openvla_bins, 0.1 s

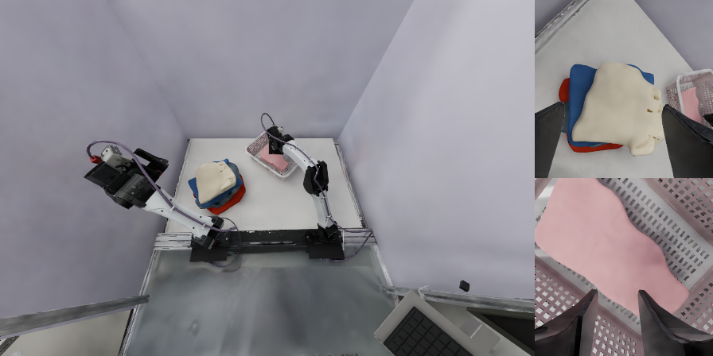R 52 -165 1049, -1 -15 99, 100 0 1, 36. L -421 -34 631, -30 -51 81, 71 -69 -17, 87. Camera 955, 3 -51 -86

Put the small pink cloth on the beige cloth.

128 135 141 130 128 128 106 128 128 128 128 128 128 254
